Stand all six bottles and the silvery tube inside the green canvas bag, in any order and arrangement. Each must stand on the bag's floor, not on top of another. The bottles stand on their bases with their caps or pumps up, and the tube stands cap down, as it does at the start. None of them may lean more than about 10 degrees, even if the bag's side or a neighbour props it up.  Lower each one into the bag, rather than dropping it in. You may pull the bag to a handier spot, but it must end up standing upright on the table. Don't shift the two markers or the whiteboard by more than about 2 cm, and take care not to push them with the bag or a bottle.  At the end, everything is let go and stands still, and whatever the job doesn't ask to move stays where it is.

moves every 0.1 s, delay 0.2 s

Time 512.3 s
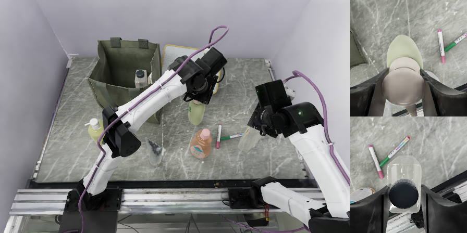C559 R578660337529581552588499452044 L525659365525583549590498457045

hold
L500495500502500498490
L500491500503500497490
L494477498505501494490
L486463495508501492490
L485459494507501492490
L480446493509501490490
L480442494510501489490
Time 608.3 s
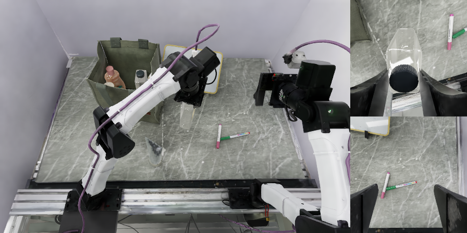C559 R580636354499557582600498503088 L515657358516589543595498468045

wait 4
L498492499501501499490
L497484498502501498490
L489468496505502495490
L481453494508504492490
L468440489512506490490
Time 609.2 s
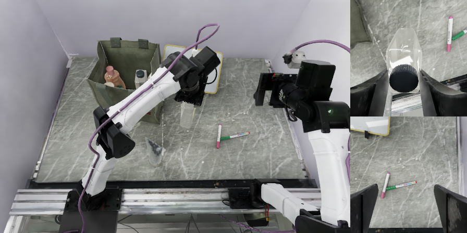C559 R580636354499557582600498503088 L515657359517588544595498468045

L458424486515507487490
L465434490513506487490
L468433492514506486490
L473441492514507487490
L473443491514508488490
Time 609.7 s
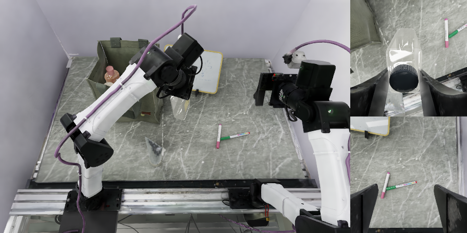C559 R580636354499557582600498503088 L504638356526580554593493464045

L470435490516507486490
L468426493518505484490
L467420494520504483490
L466422498521502484490
L464428499520501486490
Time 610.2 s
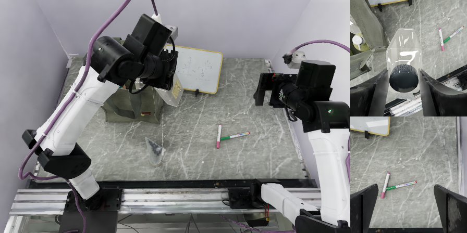C559 R580636354499557582600498503088 L492619353536568564591489460045

L460444501516499491490
L459457504514498494490
L471469503510500496490
L472481505507499499490
L472487508506498500490
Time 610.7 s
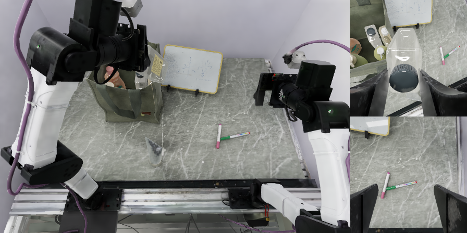C559 R580636354499557582600498503088 L475602356536553576593487465045

L475489511505498500490
L473496516503497501490
L474503518501496502490
L476509521500496502490
L478515527497494502490
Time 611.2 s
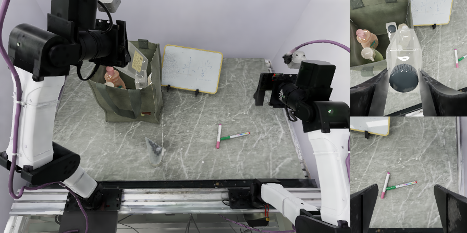C559 R580636354499557582600498503088 L462603359526556579596492474045

L480521531495493502490
L483518533496493501490
L486517531496492501490
L487516528497491500490
L490515517496493500490
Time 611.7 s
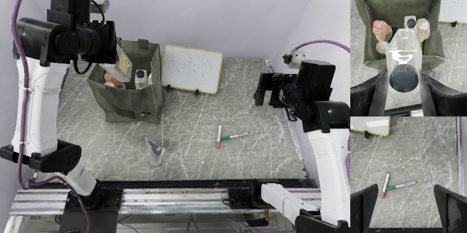C559 R580636354499557582600498503088 L451611366513565575599496487045

L493512508496494499490
L495512501496496498490
L498510500497497498490
L500512504497498498490
L500508505
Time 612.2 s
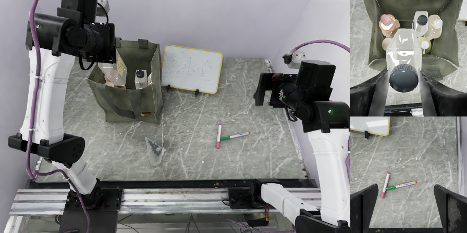C559 R580636354499557582600498503088 L448618370505572570600498494045

L501507507500499498490
L501508508499499498490
L501505509
L501505510501499498490
L502507511
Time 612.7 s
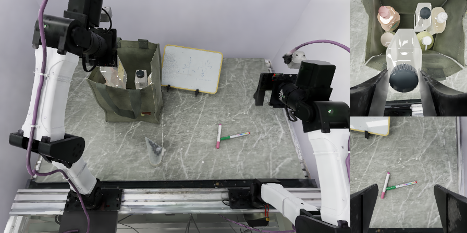C559 R580636354499557582600498503088 L448622370504576565600499495045

L502504511
L501503511502499497490
L501500510503499497490
L501500510503499497490
L502500510503500497490
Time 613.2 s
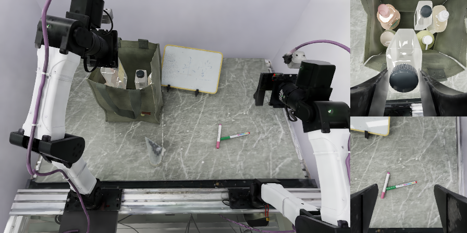C559 R580636354499557582600498503088 L448624370504577564600499496045

L502500509502500497490
L502499508502500497490
L503498506502500498490
L504499504
L504500502
L503501500
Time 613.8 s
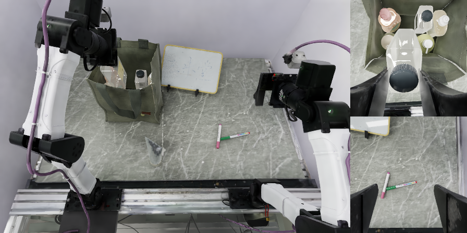C559 R580636354499557582600498503088 L447624372503575566600498497045

L502502499
L502502499
L501502499
L501502499
hold
hold
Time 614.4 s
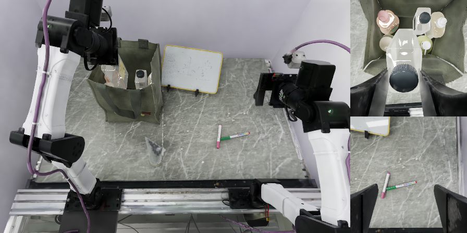C559 R580636354499557582600498503088 L448624373505575566600497497045

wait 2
L500507502498500500490
L500515505497500501490
L502526508494500501490
L504533511493500501490
L504533513493500500490
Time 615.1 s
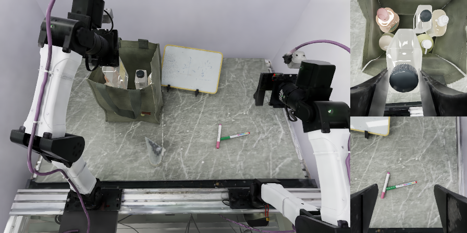C559 R580636354499557582600498503088 L448627373504577564600497497045

L504534514494500500490
L504532512495500500490
L503530510495500500490
L502526508495500500490
L501524507496500500490
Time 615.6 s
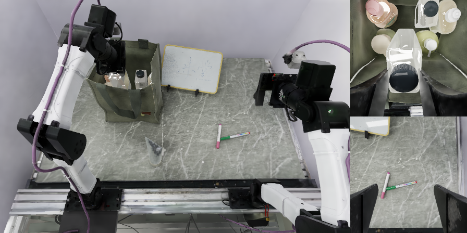C559 R580636354499557582600498503088 L449641377503583555600499497045

L501525506495499500490
L500526504495499500490
L499527503494499500490
L499527502494500500490
L498527502494500500490
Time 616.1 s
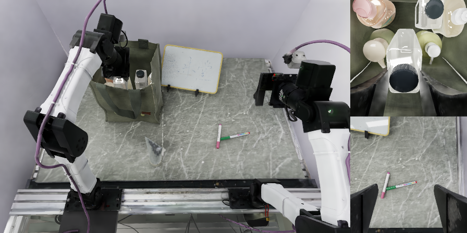C559 R580636354499557582600498503088 L451651380502586551600499497045

L498527501494500500490
L497528500493499501490
L496528499493499501490
L496528498493499501490
L495526497494500501490
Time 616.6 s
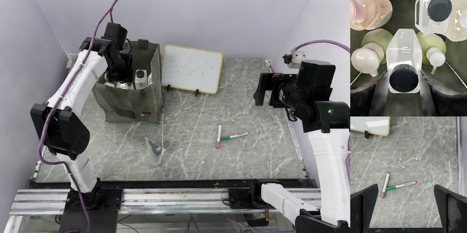C559 R580636354499557582600498503088 L452661382502589546600499497045

L495520496494500500490
L495516497495499500490
L495514497496499500490
L495514496496500500490
L495514494496500501490
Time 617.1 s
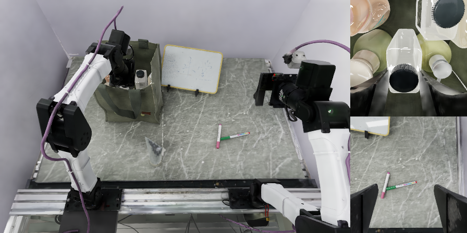C559 R580636354499557582600498503088 L452669384502590544600500497045

L495512493495500501490
L495510490497500501490
L495508487499500500490
L495506486
L495497487
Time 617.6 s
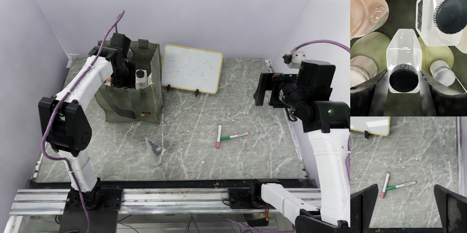C559 R580636354499557582600498503088 L452673384502590544600499497045

L495497487
L495497488497500501490
L495497488497500501490
L495497488497500501490
L496497489497500501490
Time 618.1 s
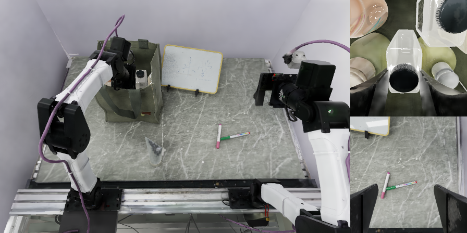C559 R580636354499557582600498503088 L452675384502589545600499497045

L496497490497500501490
L497497493
L498497496
L499497499
L499497500
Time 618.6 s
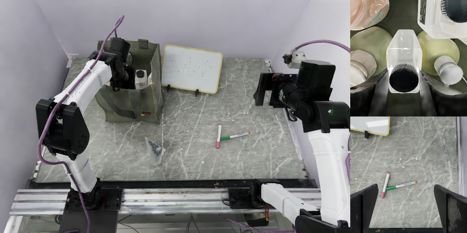C559 R580636354499557582600498503088 L451675381501590543600500497045

L500498500
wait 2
L500501500
L500503500
L500503500500500500514
L500503500500500500510
L500504500500500500510
L500507500
L500515501496500501500
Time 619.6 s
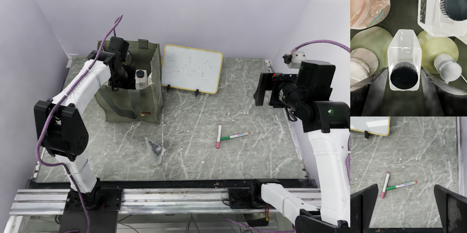C559 R580636354499557582600498503088 L451672381502589545600499498055

L500519501495500501500
L500519501495500501500
L500517500496500501500
L500505499497500501500
L500490498
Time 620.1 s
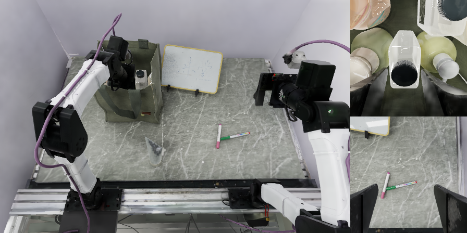C559 R580636354499557582600498503088 L451672381502589545600499498055

L500476498
L500465499
L500460498
L499462495
L501460492497503500500
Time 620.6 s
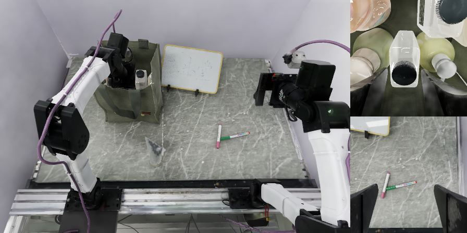C559 R580636354499557582600498503088 L451668382502589545600499498055

L504457491498505500500
L509450486501511499500
L513446479503517498500
L516448471504523497500
L519450467505526496500
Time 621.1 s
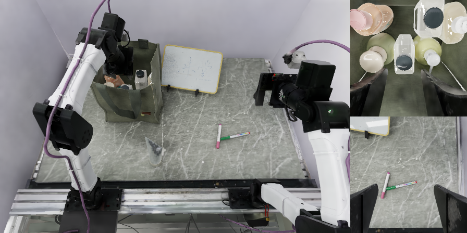C559 R580636354499557582600498503088 L451651384504587549600498494055

L521456462505528495505
L523455458507530495505
L524455455509531494506
L525456454510531494500
L526464453509531494500
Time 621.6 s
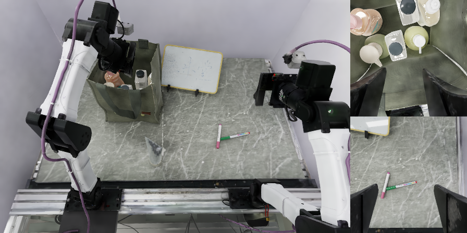C559 R580636354499557582600498503088 L456639377521584549595495469059

L526474452507532495500
L527484451504532496500
L527490451504532496500
L527493450504532496500
L526494450504533496500
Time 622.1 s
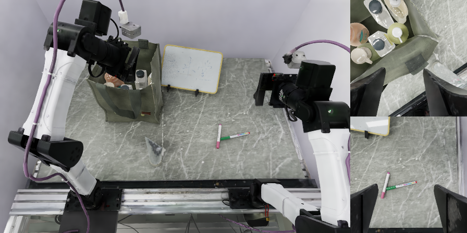C559 R580636354499557582600498503088 L463629365541578547580495440061

L526493452505533495500
L526495453505533495500
L525502452504532495500
L524504453503532494500
L524506454504532494500
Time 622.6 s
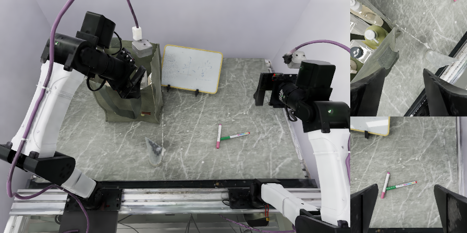C559 R580636354499557582600498503088 L470630351557576533555495416061

L525506458505533493500
L525510459505533493500
L525511460505533492500
L524514461505532491500
L524516461505532491500
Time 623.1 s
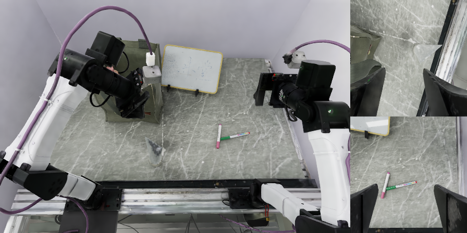C559 R580636354499557582600498503088 L477637338566574512523495403061

L522518464505529491500
L519516469504526491500
L517513474504522491500
L513504482503516491500
L511503485503512492500
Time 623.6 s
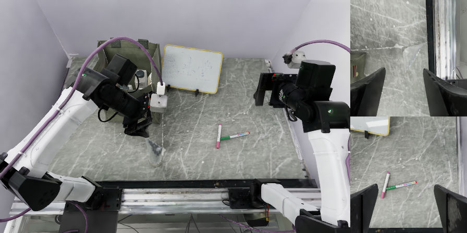C559 R580636354499557582600498503088 L483648328569572492492497400061

L509502487502509493500
L508504486501507493500
L507503487500506494500
L507502487500506494500
L507500488500506494500
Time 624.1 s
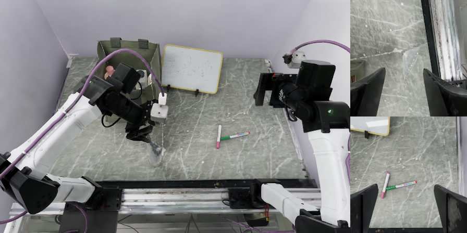C559 R580636354499557582600498503088 L485653326570571488484499401061

L507501487500506494500
L507500487499506495500
L507498487499506495500
L507495488499505495500
L506494488499505495500
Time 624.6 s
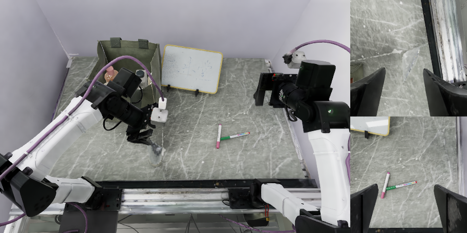C559 R580636354499557582600498503088 L485657326570570487482500402061

L506494487498505495500
L505493487498505495500
L505494487498504495500
L504494488498504496500
L502496491499502497500
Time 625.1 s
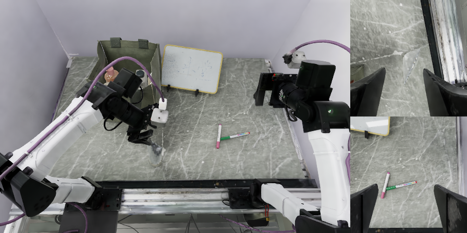C559 R580636354499557582600498503088 L486657325571569486480501402061

L501497495
L500500498
hold
hold
hold
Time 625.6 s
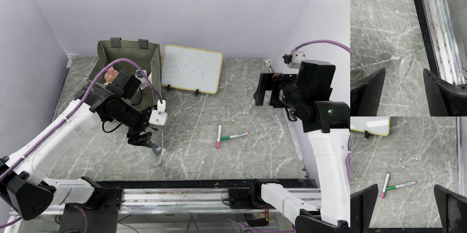C559 R580636354499557582600498503088 L487655323573566484478501403061

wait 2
L500506500
L500510500
L501520500
L501522502502500500500
L502517503
L503513505504500498500
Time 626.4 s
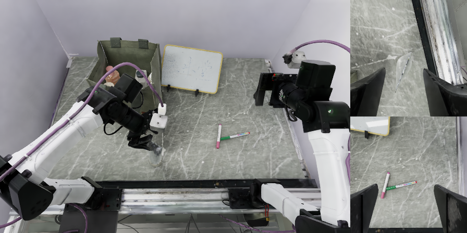C559 R580636354499557582600498503088 L487660321572567482477498403061

L503510507504500498500
L502511506504500498500
L502509505503500499500
L502508505503500499500
L502506505503500499500
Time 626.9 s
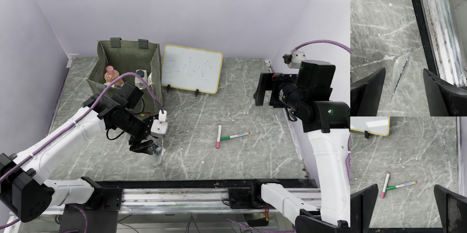C559 R580636354499557582600498503088 L487667321572567481477498403061

L502507505503500499500
L502507505503500499500
L502505504503500499500
L502502505503500499500
L502500505503500499500
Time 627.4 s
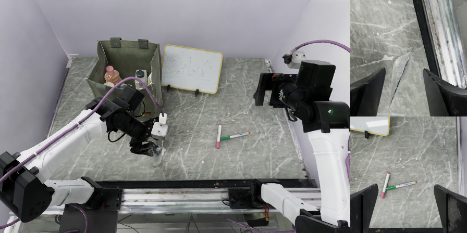C559 R580636354499557582600498503088 L487671321572567481477498403061

L501499504503500499500
L501499504
L501499503
L501498503
L500499502
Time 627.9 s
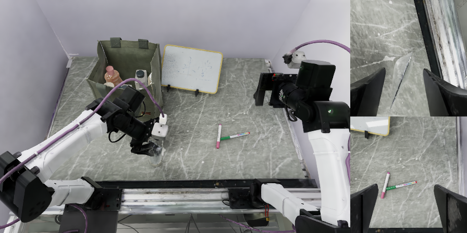C559 R580636354499557582600498503088 L487671321572567482477499403061

hold
hold
hold
hold
hold
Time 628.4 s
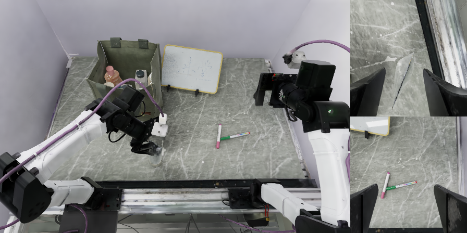C559 R580636354499557582600498503088 L488671322573566483477500403061

L499501501500500501460
L499501501500500501460
L499501501500499501460
L499501500500499501477
L499501500500499501483
L500501500499499500493
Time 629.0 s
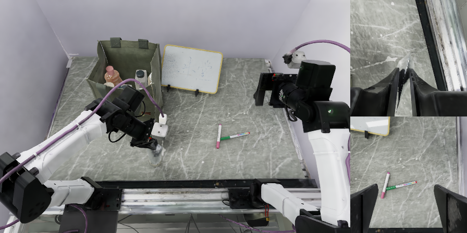C559 R580636354499557582600498503088 L488671322573566483476501403013

L500501500499499500493
L500501500500499500493
L500493500
L501485500500500500493
L501470500
L501456500
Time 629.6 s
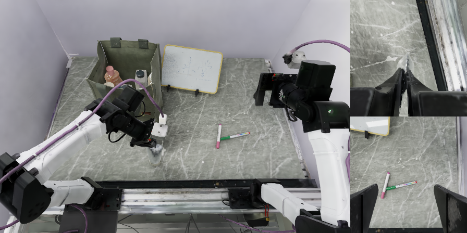C559 R580636354499557582600498503088 L487671322573567483477501403008

L502450500
L500455498
L499474495496501501493
L498487494495501501493
L499495494496501501493
